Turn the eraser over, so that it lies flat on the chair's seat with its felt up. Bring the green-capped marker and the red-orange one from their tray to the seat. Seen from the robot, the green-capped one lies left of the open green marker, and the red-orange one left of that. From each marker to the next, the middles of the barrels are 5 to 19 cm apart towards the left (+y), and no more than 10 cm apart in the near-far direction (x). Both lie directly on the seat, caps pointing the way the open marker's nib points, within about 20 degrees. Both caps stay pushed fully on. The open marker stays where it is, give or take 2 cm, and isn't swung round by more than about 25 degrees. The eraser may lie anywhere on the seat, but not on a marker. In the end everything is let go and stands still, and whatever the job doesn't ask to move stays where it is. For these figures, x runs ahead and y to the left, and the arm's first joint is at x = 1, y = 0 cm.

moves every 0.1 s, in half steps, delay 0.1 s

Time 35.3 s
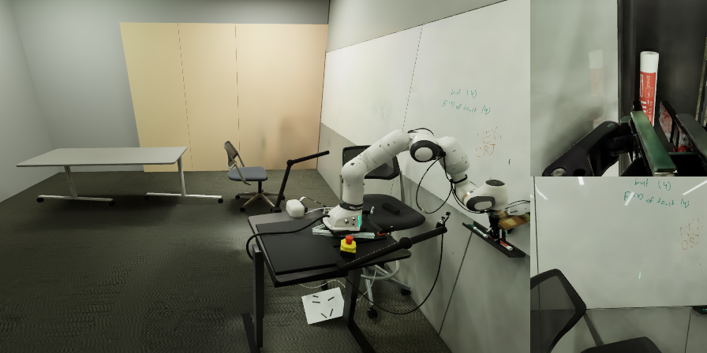C521 R802704542538593502407538495018e685580559

R480512504
R480512504
R480510504
R480510504
R480512504
R480510504
R480510504
R480510504
R480510504
R480510504
R480510504
R480510504
R480510504
R480510504
R480508504
R480504504
R480502504
R477500504
R477496504
R477494504
R480492504
R483490504
R488488502502500499507
R494488502502500499507
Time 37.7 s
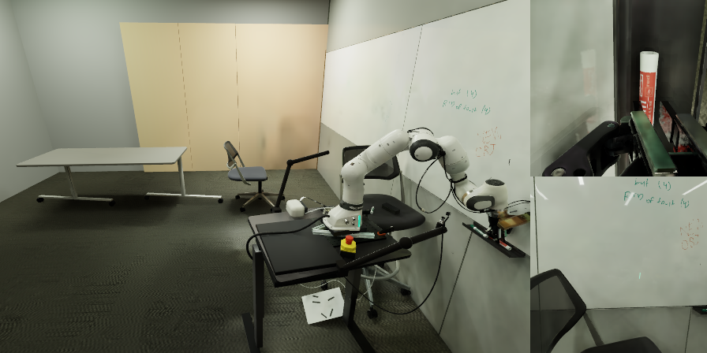C521 R801704542536593502407537495019e684580559

R497486503502500499505
R503484503
R503484503
R503484503
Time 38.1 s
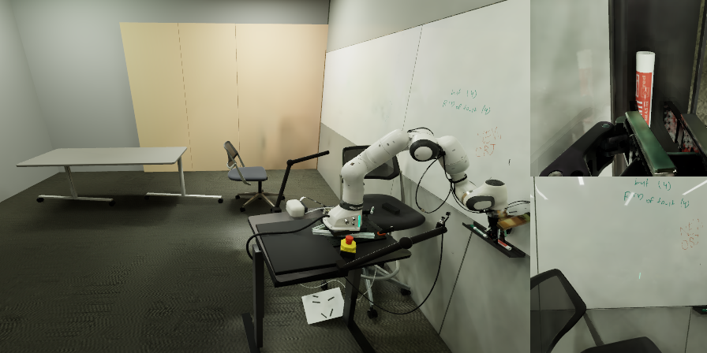C521 R800704542536593502407536495025e684580559

R503484503
R503484503
R504484502
R504484502
R504484499
R504486499
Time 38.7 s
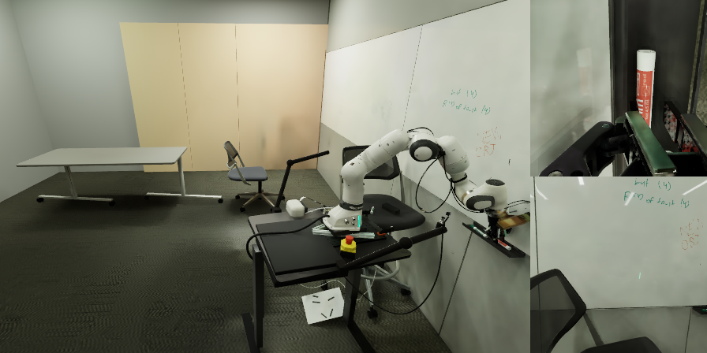C521 R800704543536593503407536495025e684579558

R502490499
R502496499
hold
hold
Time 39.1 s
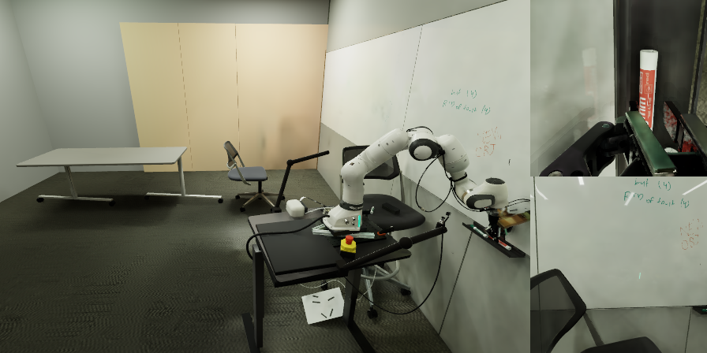C521 R800702542536593503407536495025e683578559

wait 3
R506504500499500496500
R508506504499500493500
R508510504
R510516502
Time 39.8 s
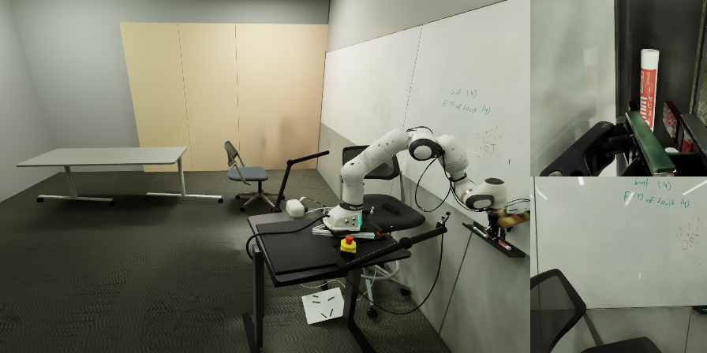C521 R801702543538593503408538495025e683578559

R510520499
R514522498
R514522498
R516522497
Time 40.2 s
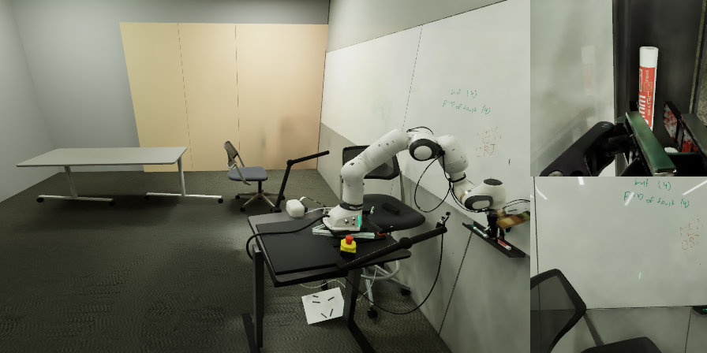C521 R801703543538592503408538495025e683579558

R517520496
R519520494
R519516494
R519516494
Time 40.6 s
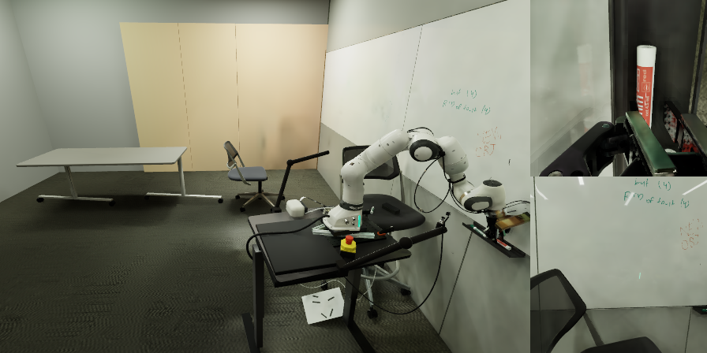C521 R800704544538592503408538496025e684580558

R519514494
R519514494
R519514494
R519514494
R517514496
R515512496
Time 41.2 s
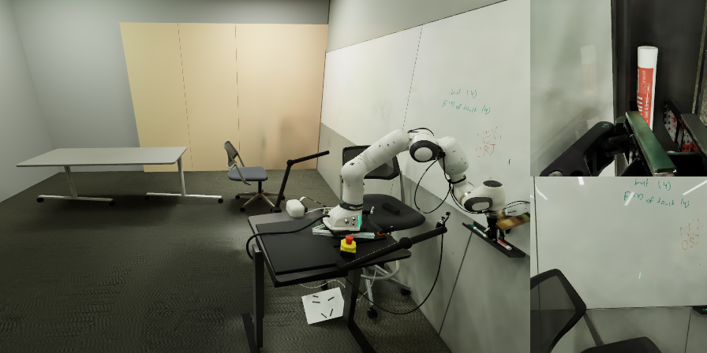C521 R801705543539592503408539496025e684580558

R507508496
R503508497
R503508497
R503508497
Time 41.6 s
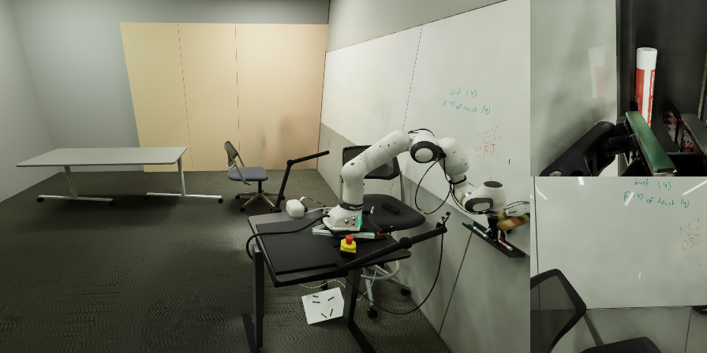C521 R802705543539592503408539495025e685581558

R503508497
R503508497
R503508497
R503508497
R503508497
R503508497
R503508497
R503508497498500501475
R503506497498500501475
R502508499498500501478
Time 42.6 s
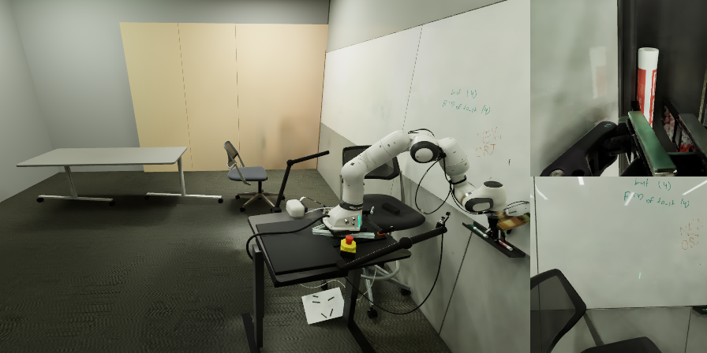C521 R803705543540592503408540495019e685581558

R497508500500500503485
R494490500501500502485
R492472499501500502485
R484442506
R477412509501502504490
R448384541502506506490
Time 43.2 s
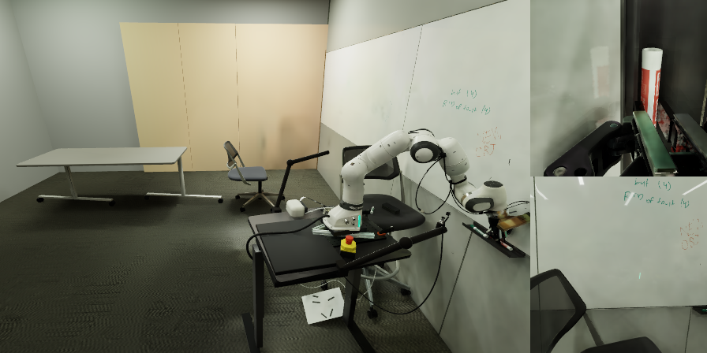C521 R803704543540592502408540495015e685580559

R421368574503510510490
R390390621504514515490
R361424652504518517490
R344468671504520520490
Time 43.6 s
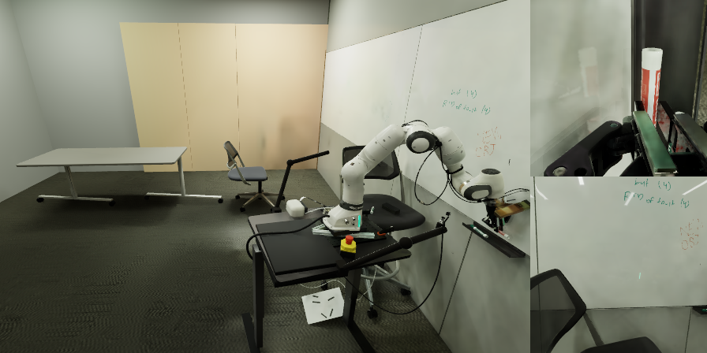C521 R800690552539592502408539498015e679570565

R338498677504522520490
R340512670501522517490
R347514663499522514490
R352514659498520513490
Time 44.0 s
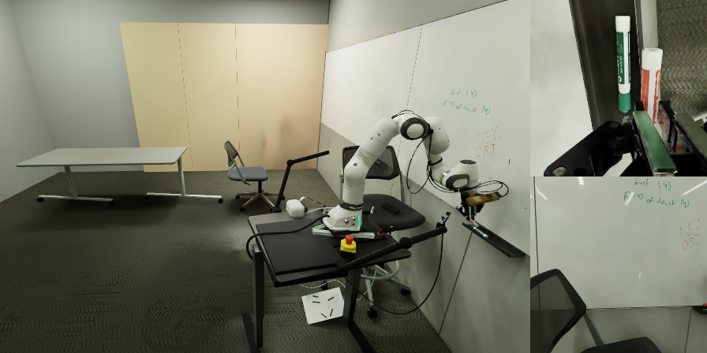C521 R782692580530595503405530507015e674559579

R356512658498520513490
R359510656499520511490
R364510655498520510490
R365510653499520508490
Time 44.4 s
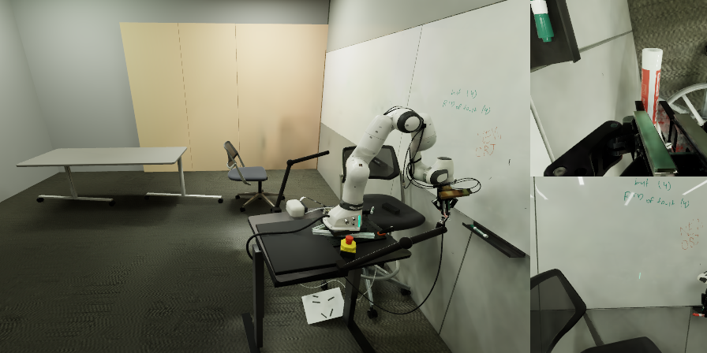C521 R765698607523597501404522515015e671555591

R369510652499520508490
R372512652501520510490
R375512650499520511490
R376514647498520510490
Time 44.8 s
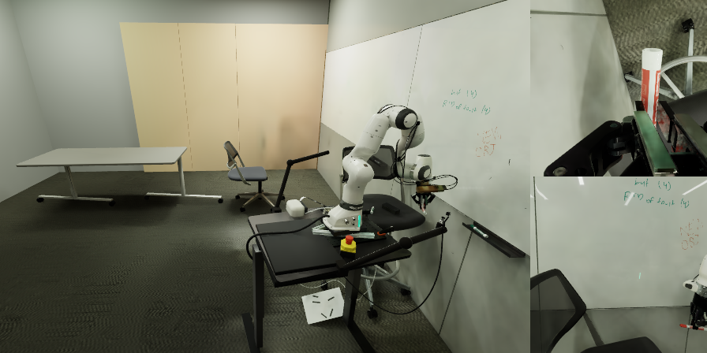C521 R748702634518598501404517523015e669554602

R379518644496520511490
R380522646496520511490
R383528646496520514490
R388530650496520514490
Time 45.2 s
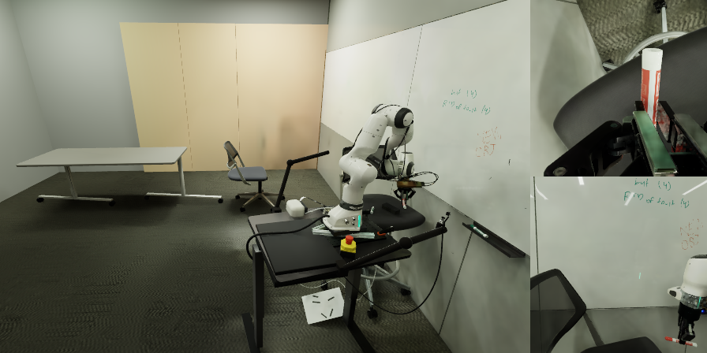C521 R731706660512599502406511531015e667555612

R393530656496520514490
R396532659499520514490
R396534662499520514490
R400536655498518513490
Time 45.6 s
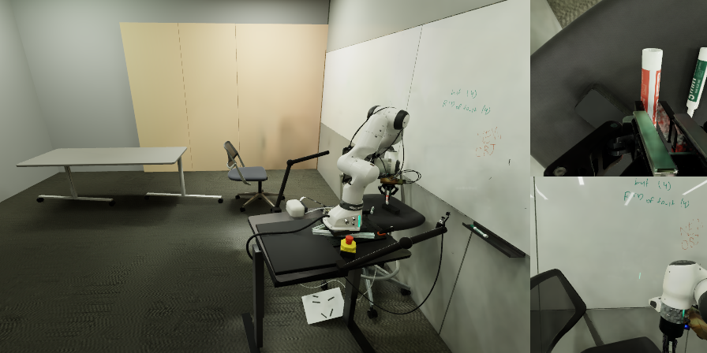C521 R714711685507600502408505538015e667559624

R405540651496518511490
R413544639495514510490
R419548631496512508490
R431548613495510507490
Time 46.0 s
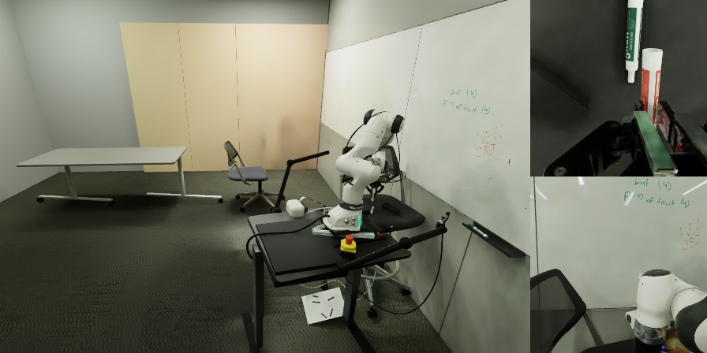C521 R700717708503600503410501544015e668566636

R441548600494508505490
R455538574495506504490
R467528557494506502490
R483514530494506502490
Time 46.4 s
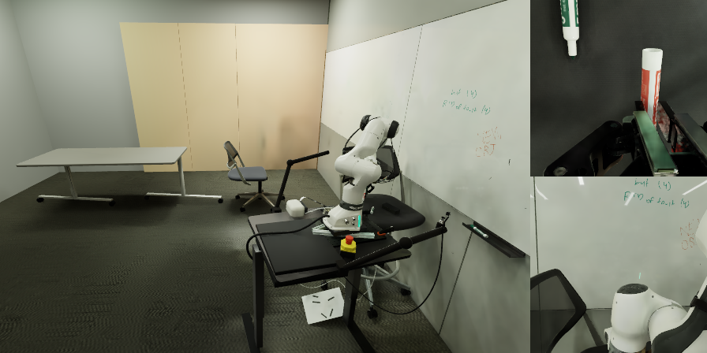C521 R690725724501600503411499545015e667575646

R495502510494506502490
R500494497494506500490
R499490490494506500490
R497490487494504500490
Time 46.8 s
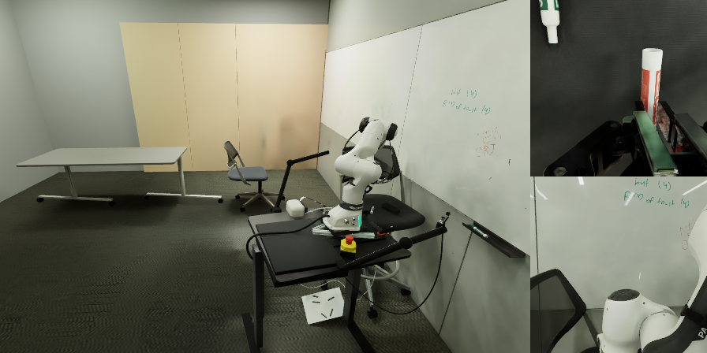C521 R689727728500600503411499545015e668579649

R495490488494504500490
R497488490496504501490
R496488493
R498488494
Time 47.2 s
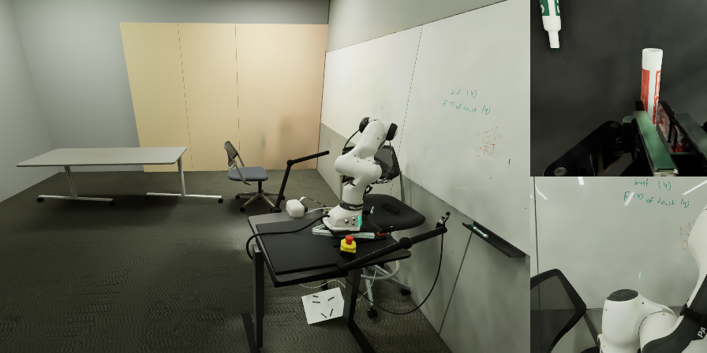C521 R689727727500600501412500547015e667578649

R496490495
R495492497
R492496496
R492498496
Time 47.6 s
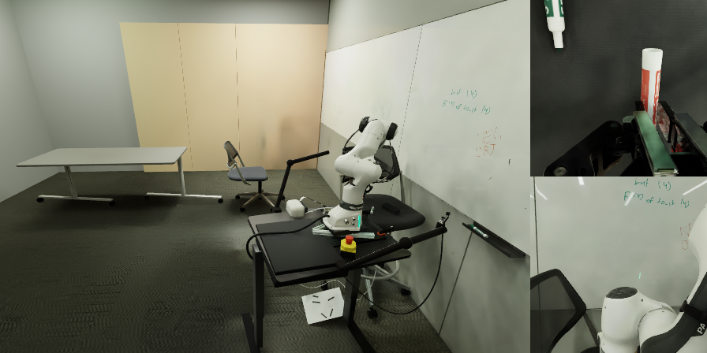C521 R690726727500600501412500547015e667578649

R493500495
R496500495
hold
hold
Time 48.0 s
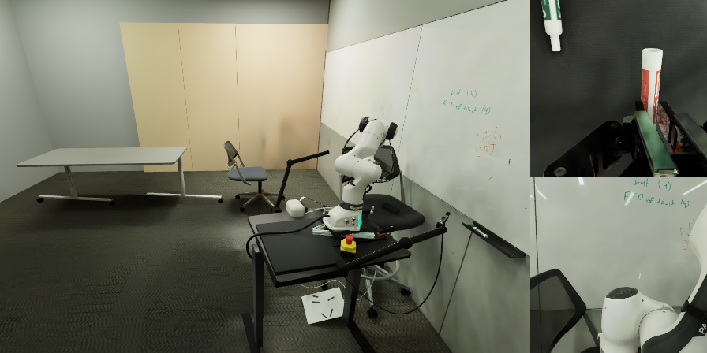C521 R689726726500600500412500547015e667577649

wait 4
R501512502
R500524503498500501490
R500536506
R501548507497500503490
R502554512494500502490
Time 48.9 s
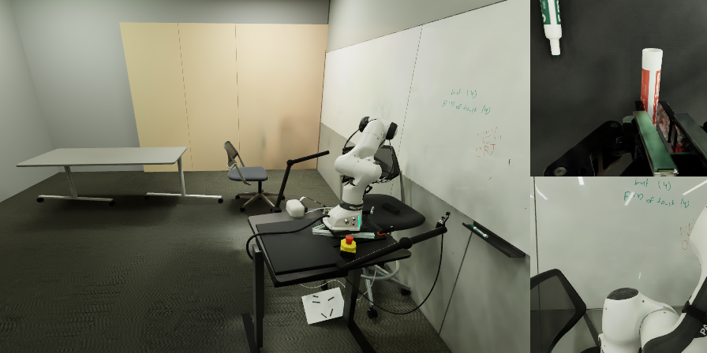C521 R688727725499600499412500547015e667578649

R506558516
R508550519
R510544518
R511538517
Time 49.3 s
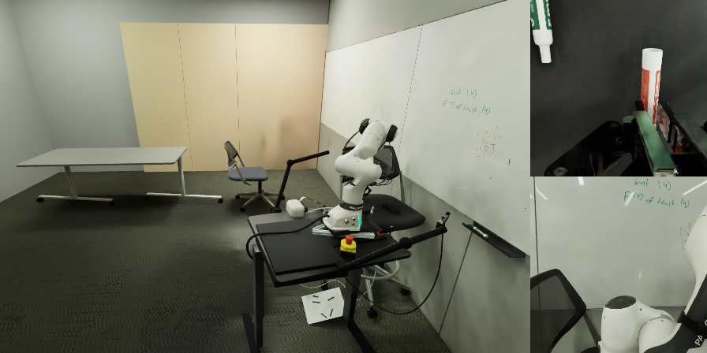C521 R687732725498600498412499548015e668581650

R511534517
R510528515
R512524514
R512520514
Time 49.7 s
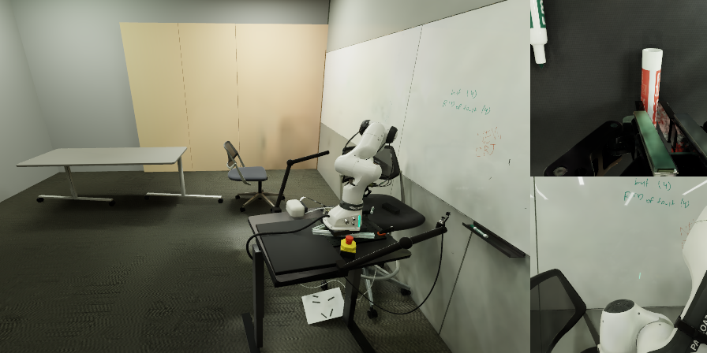C521 R687734726497600498412498548015e669583651

R512520514
R510520512
R509518511
R506514508
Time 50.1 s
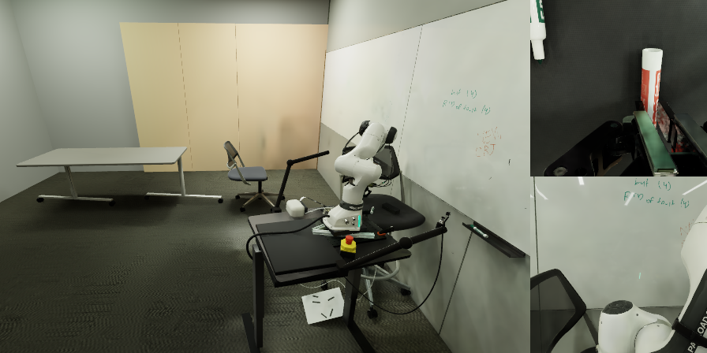C521 R688735727498600498412499548015e669584652

R505508503
R504502499
hold
R503500497
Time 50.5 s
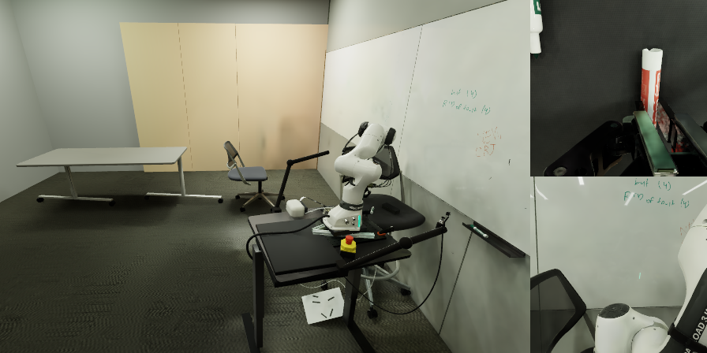C521 R688737728498600497412500547015e669586654

hold
hold
hold
hold
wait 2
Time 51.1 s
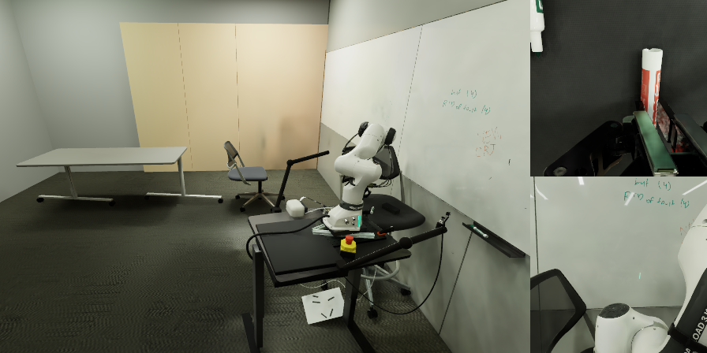C521 R689737728499600497412500547015e669586654

hold
R497498497498500501515
R497498497498500501515
R499498498498500501515
R500498500501500502507
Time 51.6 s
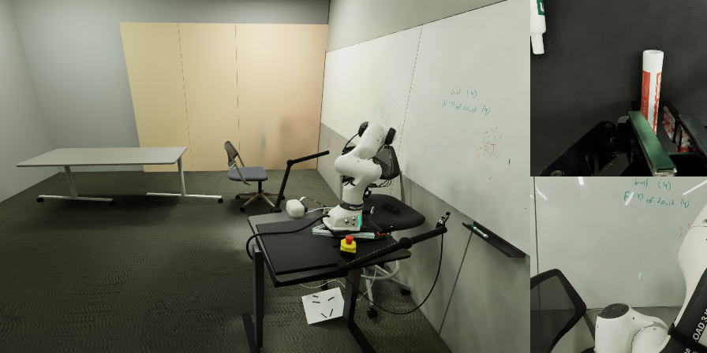C521 R689737727499600496412501547026e669586654

R500478503
R500460503
R502426496
R502398487
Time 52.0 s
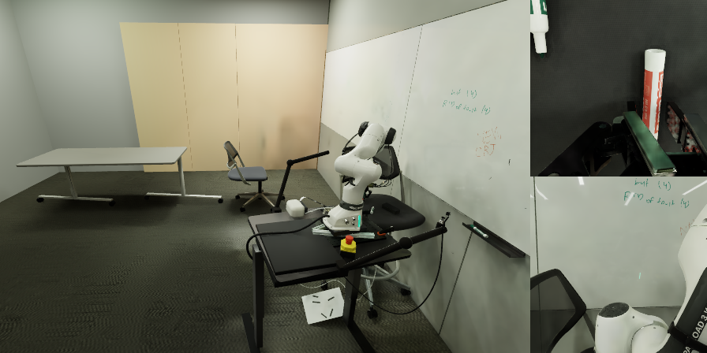C521 R689736727499600497412501547030e669585653

R525388442500494500494
R546392396499490498494
R568408348499486496500
R580420319499484496500
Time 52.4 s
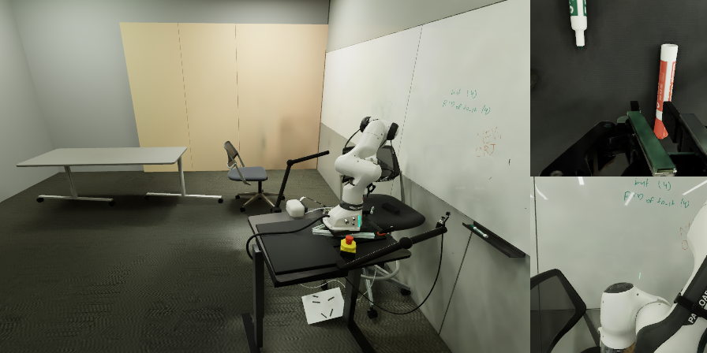C521 R696723722501600496411503546023e668576646

R586428310499480493500
R588432310502480490500
R585434316504480489500
R585432321505478490500
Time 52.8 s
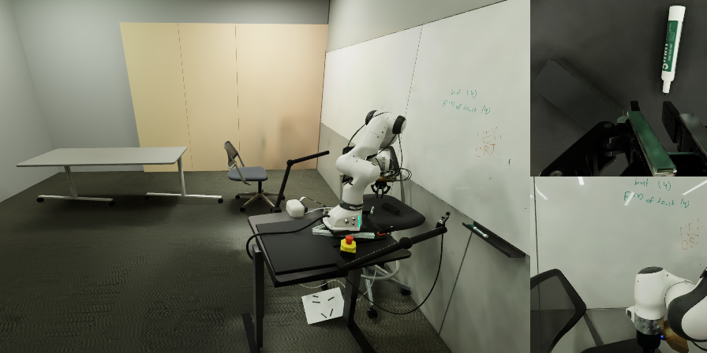C521 R713715696505600494408507540023e670565632

R583432325505478490500
R587430327505478488500
R588432329505478488500
R588432331505478488500
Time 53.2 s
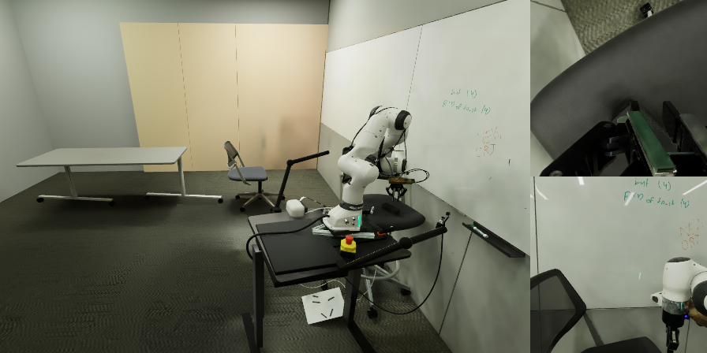C521 R729708669509599494406511532023e669558618

R589434336505478488500
R590434337504478486500
R592436339504480486500
R593436340504480486500
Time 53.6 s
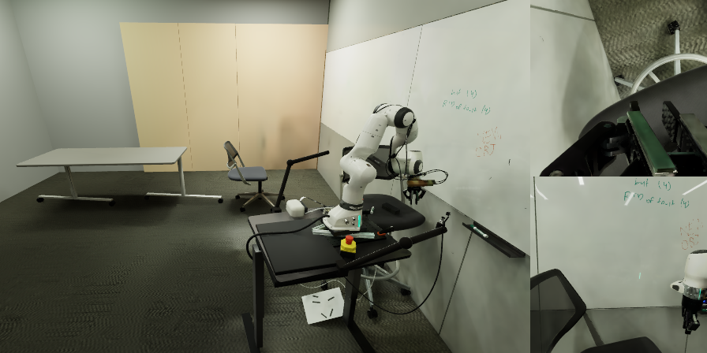C521 R745700642514599494404515523023e667553606

R595438343505480488500
R598438344505480488500
R605438346504480486500
R609438350504480486500
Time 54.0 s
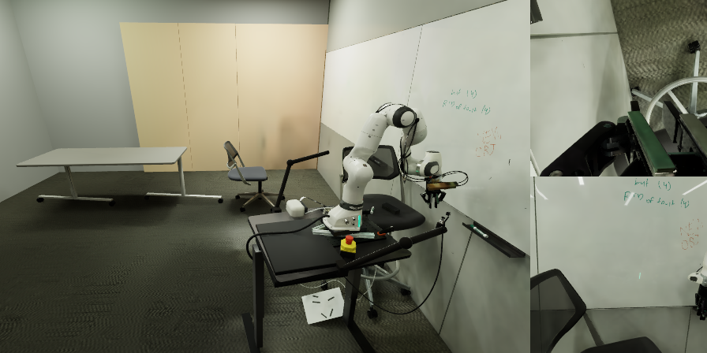C521 R759693615519598496403519516023e665552597

R613440355504478486500
R616442355504478486500
R616456358502480487500
R615468361504480489500
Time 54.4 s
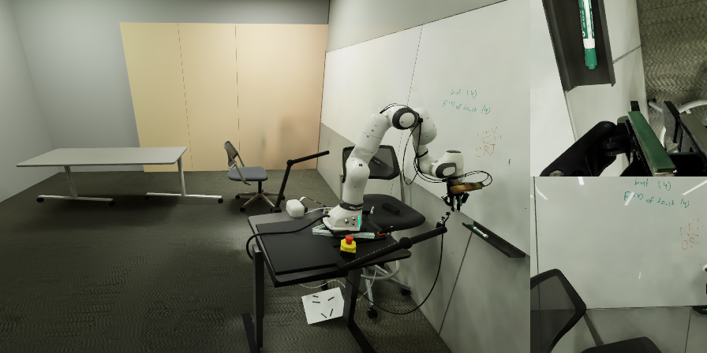C521 R775684589526597497404526507023e666552589

R601506391504484492500
R591538418505486493500
R566568460506490495500
R549584493507492496500
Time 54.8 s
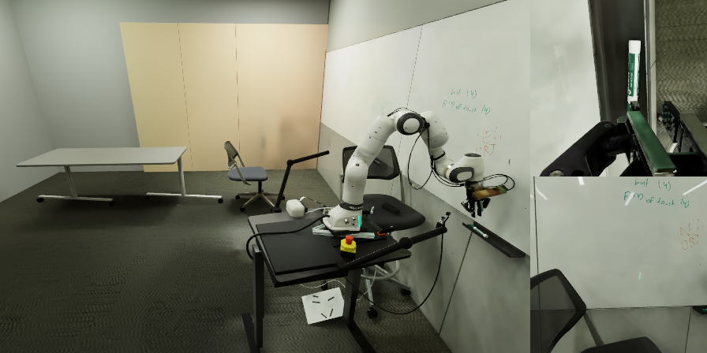C521 R786684569529596497404529501023e672557581

R539576509506494495500
R532564513505496493500
R529536510502496493500
R525514508502496493500
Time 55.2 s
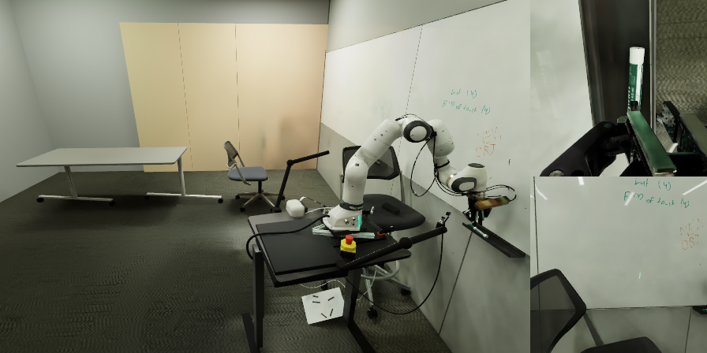C521 R789696569528596500404528500023e680564578

R522498505499496493500
R521492503499496493500
R518492506499496493500
R515494506499496493500
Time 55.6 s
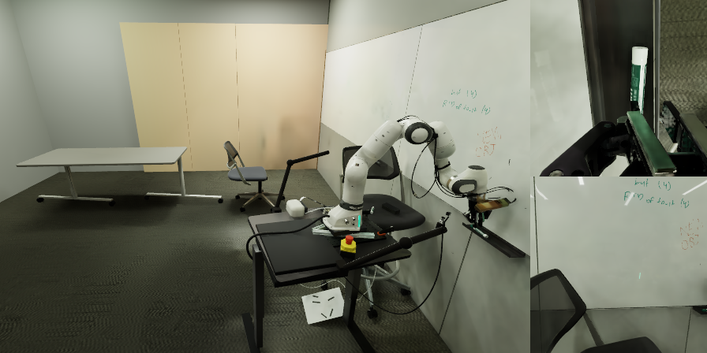C521 R790697569528596501404528500023e681566577

R512496505
R507498502
hold
hold
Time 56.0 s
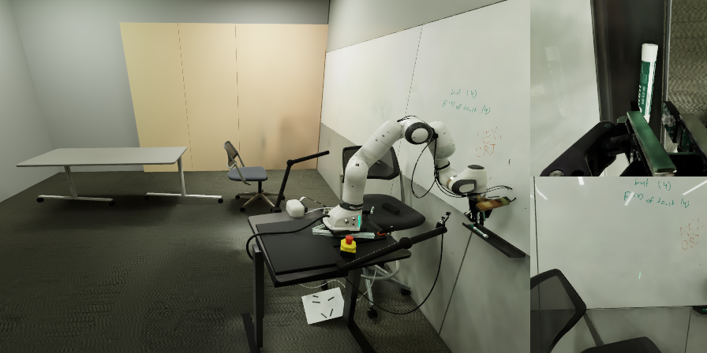C521 R792696569531595501405531498023e681566577

hold
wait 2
R500504497501506502500
R502510496501510502500
R509526498501510502500
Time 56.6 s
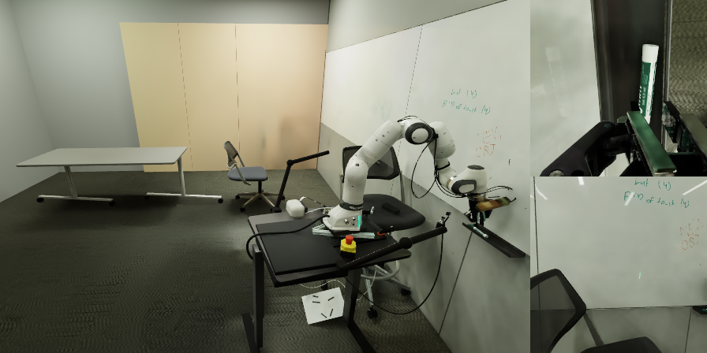C521 R792697569531595501405531499023e682567577

R516540500500508500500
R520542502500506500500
R521538503
R520528502
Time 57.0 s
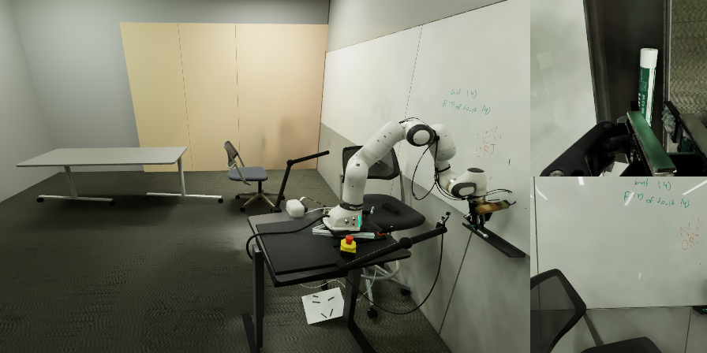C521 R793701569530595500405530501023e684569578

R521518500
R516518500
R513518500
R510516499
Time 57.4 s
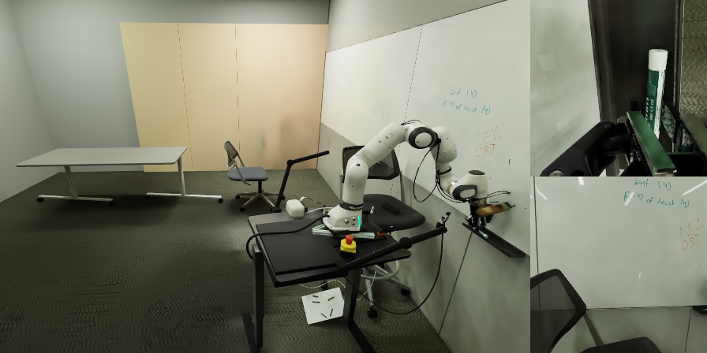C521 R796704569531595500405531501023e687572578

R507514499
R506512500
R504510502
R503506500
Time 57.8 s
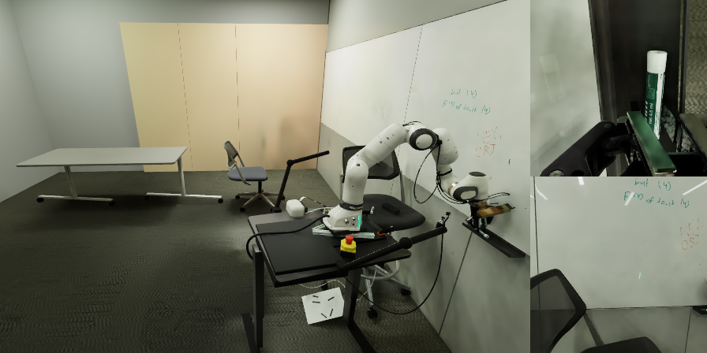C521 R797706569531595500405531501023e688573577

R501506502
R500506500
R500506500
R500506500
R500506500
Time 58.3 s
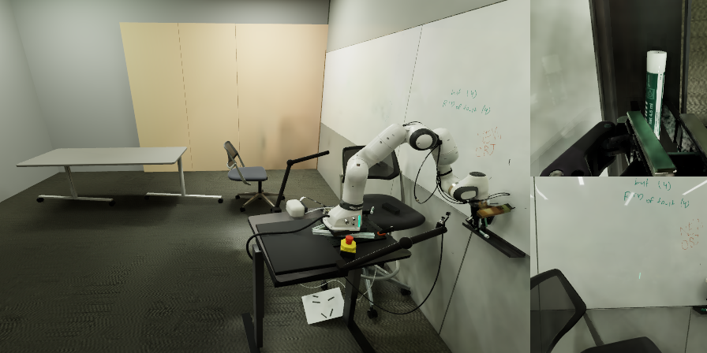C521 R797706569531595500405531502023e688574577

R500506500
R498506501
R497506500
R496506501
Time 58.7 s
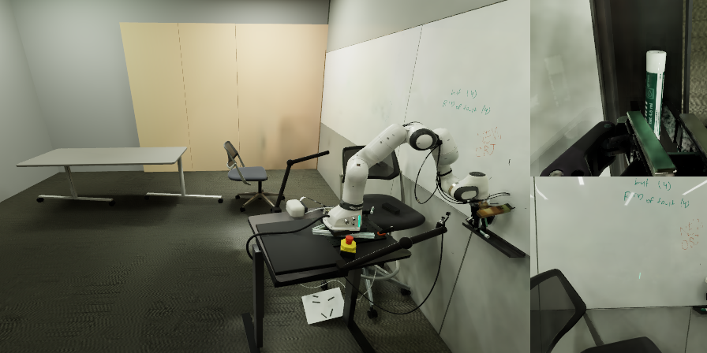C521 R797706569531595499405531503023e688574578

R496506501
R496506501
R496506501
R496506501501500502476
R496504501501500502476
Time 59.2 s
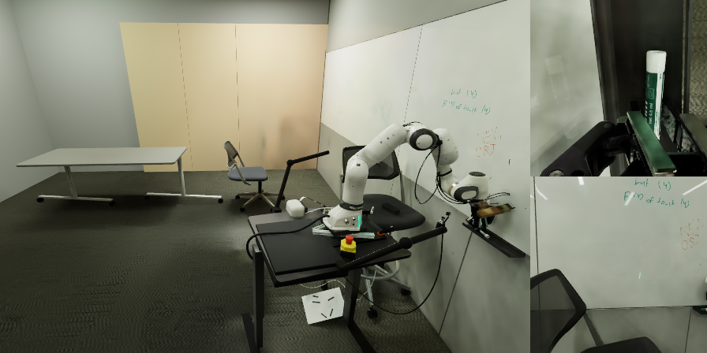C521 R797706569531595499405531503022e688574578

R494486500501500502480
R492464499501500502483
R484434506501500502483
R473402512501502502483
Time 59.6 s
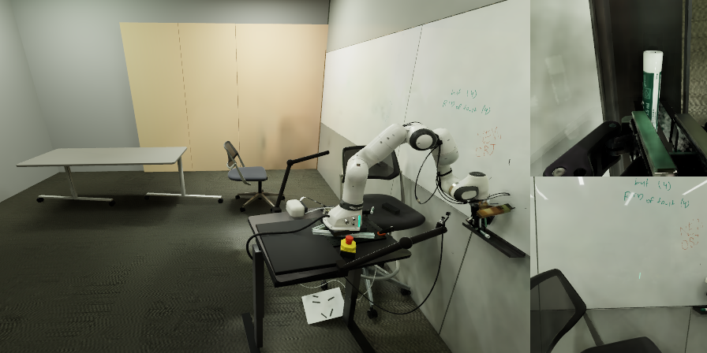C521 R797706569531595499405531503017e688573578

R448376544503506503490
R417362575502510506490
R381392616504512507490
R357424644503514510490
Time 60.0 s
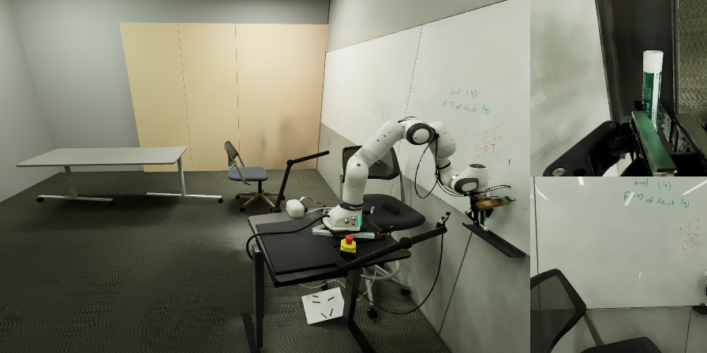C521 R794695574529596499404529506017e682566581

R343466661503516510490
R339494662502518512490
R344508656501518510490
R350512651501518507490
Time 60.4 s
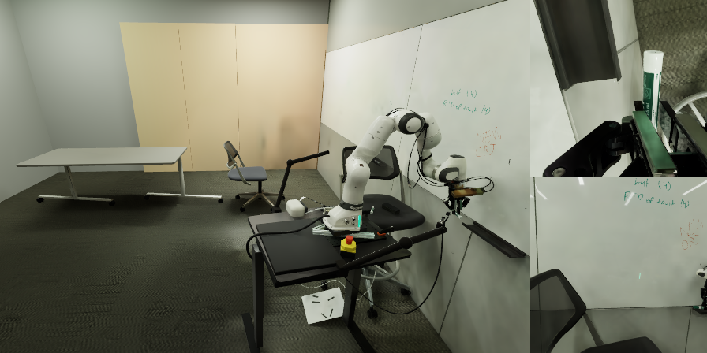C521 R775694599521598499403521514017e674557591

R358512648502518506490
R364510649504518505490
R370510649503518503490
R372510650504518502490
